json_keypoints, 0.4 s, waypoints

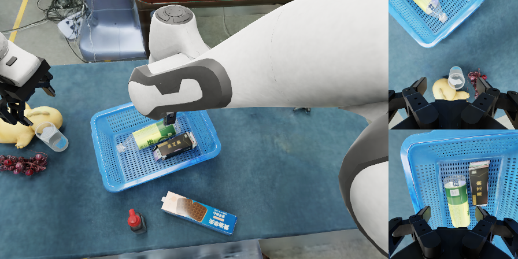R 543 36 144, 1 16 -99, -98 -19 -4, 78. L 520 336 237, 0 0 -100, -90 43 0, 85. Camera 144 -11 766, 46 -5 -88, -10 -99 1
{"right": {"points": [541.5, 16.6, 262.2, 591.0, 45.2, 146.0, 495.2, 26.3, 141.6]}, "left": {"points": [520.6, 336.5, 356.8, 473.1, 359.3, 236.9, 567.6, 313.7, 236.7]}}

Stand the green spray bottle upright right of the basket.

{"right": {"points": [544.6, -60.5, 282.8, 596.7, -23.5, 170.1, 500.0, -35.7, 163.7]}, "left": {"points": [520.5, 336.5, 356.8, 473.0, 359.3, 236.9, 567.5, 313.6, 236.7]}}
